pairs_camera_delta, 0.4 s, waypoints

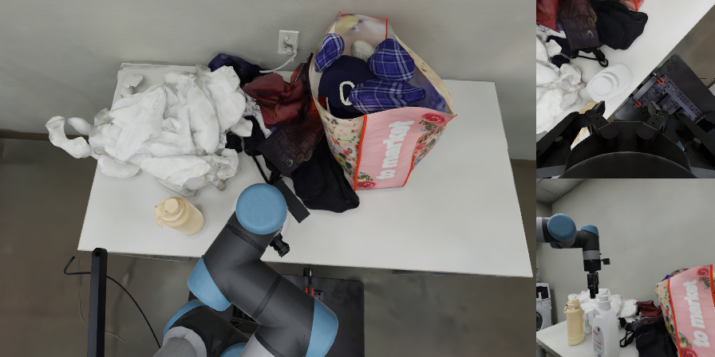R -6 124 722, 1 28 96, 62 75 -23, 85. Camera 1046, 0 -29 -96

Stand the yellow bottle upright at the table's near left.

position x=-28 y=-15 z=-24
